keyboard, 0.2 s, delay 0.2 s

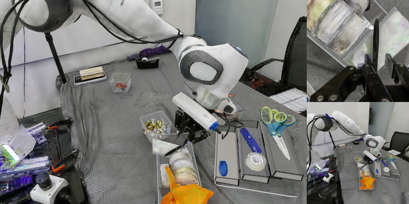R 62 530 524, -44 90 -6, -65 -27 71, 24. Camera 618, -4 57 82, 100 7 0

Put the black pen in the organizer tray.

> a5 f6 s1
